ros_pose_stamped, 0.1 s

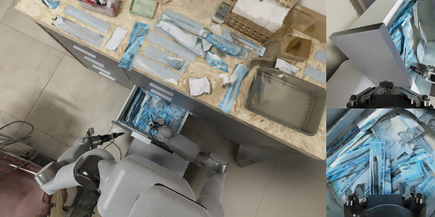R 269 130 226, 17 34 -93, 73 -67 -11, 68. L 94 302 263, 57 -56 -61, 43 -44 79, 0. Camera 202 57 1676, 13 5 -99, 45 -89 1
right_pose: {position: {x: 0.2686, y: 0.1302, z: 0.2260}, orientation: {x: -0.903, y: -0.385, z: -0.145, w: 0.125}}
right_gripper: {position: 0.0682}
left_pose: {position: {x: 0.0936, y: 0.3022, z: 0.2633}, orientation: {x: 0.829, y: 0.342, z: 0.173, w: 0.407}}
left_gripper: {position: 0.0000}

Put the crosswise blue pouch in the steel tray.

right_pose: {position: {x: 0.2685, y: 0.1311, z: 0.2209}, orientation: {x: -0.903, y: -0.386, z: -0.145, w: 0.124}}
right_gripper: {position: 0.0670}
left_pose: {position: {x: 0.0926, y: 0.2999, z: 0.2594}, orientation: {x: 0.830, y: 0.344, z: 0.170, w: 0.406}}
